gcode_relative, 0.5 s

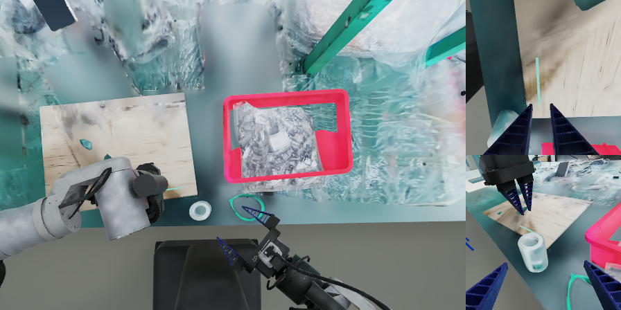R 188 -69 91, 61 75 -27, 75 -65 -12, 97. L 276 115 74, 0 -4 -100, 99 13 0, 25. Camera 303 3 849, 8 -10 -99, 0 -100 10

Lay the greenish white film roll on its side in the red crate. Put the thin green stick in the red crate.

T1 G91 G1 X-8.0 Y11.5 Z-5.1 A-1.6 B-3.1 C2.8 S103.0
T2 G91 G1 X-4.8 Y7.5 Z-4.7 A0.6 B0.0 C-0.1 S16.5
